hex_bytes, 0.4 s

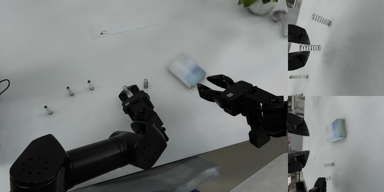R 186 717 373, -44 62 65, -83 0 -56, 34. L -60 837 404, -30 66 69, -83 18 -53, 14. Camera 888, 0 91 42, 100 0 0

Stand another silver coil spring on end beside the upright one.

800800800800800800A018947BE88F85679EAD0FFF
